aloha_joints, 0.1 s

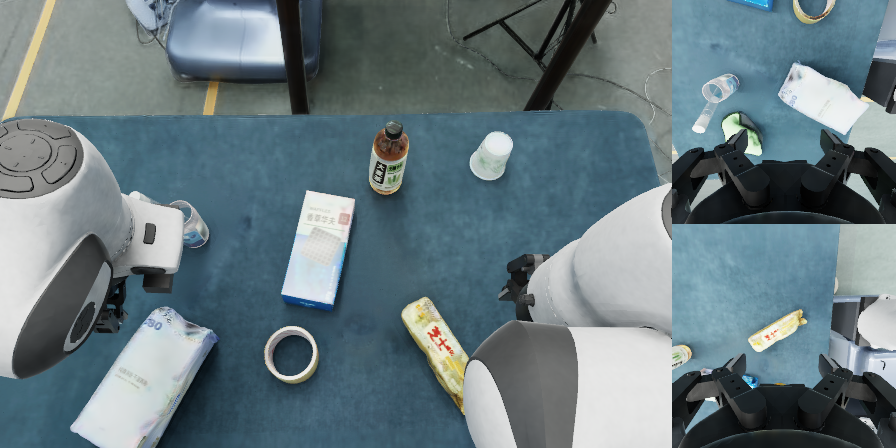R joints -1 -40 0 -153 1 113 45, 332 -250 316, -1 2 -100, -100 2 1, 85. L joints 3 -23 -11 -144 10 121 32, 413 232 288, 1 21 -98, -100 0 -2, 85. Camera 242 -46 883, 38 0 -92, -1 -100 -1
[0.050, -0.393, -0.192, -2.516, 0.171, 2.112, 0.567, 1.00, -0.009, -0.694, -0.007, -2.670, 0.019, 1.968, 0.789, 1.00]

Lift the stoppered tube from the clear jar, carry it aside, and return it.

[0.074, -0.269, -0.248, -2.428, 0.267, 2.134, 0.461, 1.00, -0.009, -0.694, -0.007, -2.670, 0.019, 1.968, 0.789, 1.00]
